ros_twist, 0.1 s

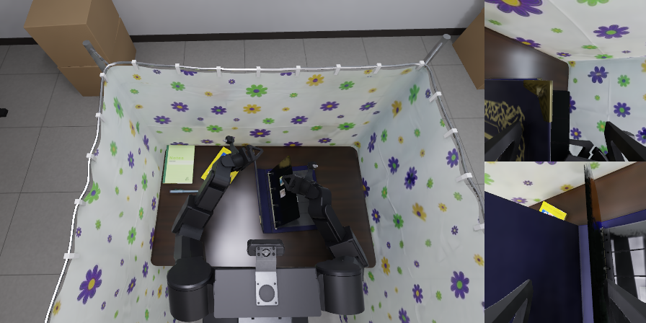R 405 -137 221, 57 53 -62, 4 -78 -63, 60. L 492 3 287, 46 -76 -45, 4 -49 87, 71. Camera 26 51 1289, 40 1 -92, -1 -100 -1

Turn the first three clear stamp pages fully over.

right_twist: {linear: {x: 0.000, y: 0.006, z: -0.001}, angular: {x: -0.02, y: -0.01, z: -0.02}}
right_gripper: {position: 0.060}
left_twist: {linear: {x: 0.000, y: 0.000, z: 0.000}, angular: {x: 0.00, y: 0.00, z: 0.00}}
left_gripper: {position: 0.071}
